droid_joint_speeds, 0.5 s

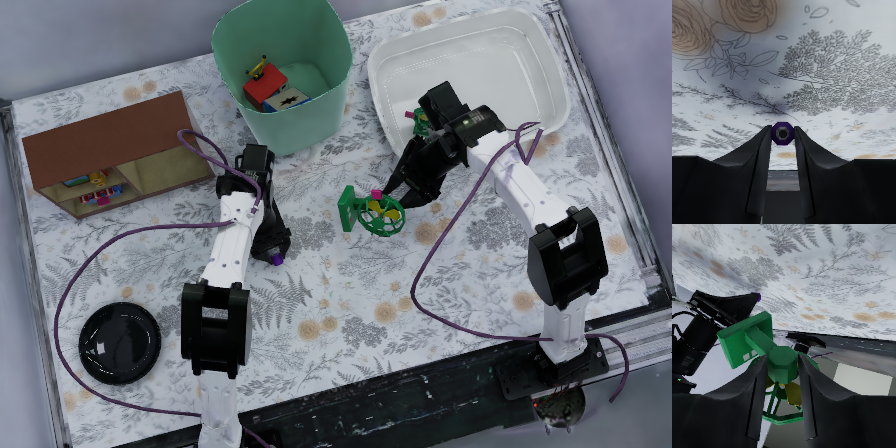R joints 13 116 95 -62 -35 62, 359 -97 137, -3 58 -82, -74 -57 -37, 28. L joints -23 131 104 -69 5 -28, 344 128 30, -13 -5 -99, 11 -99 3, 20. Camera 57 88 1387, 22 -6 -97, -27 -96 0

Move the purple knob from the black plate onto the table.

[0.00, 0.00, 0.00, 0.00, 0.00, 0.00, 1.00, 0.00, 0.00, 0.00, 0.01, 0.00, 0.00, 0.52]
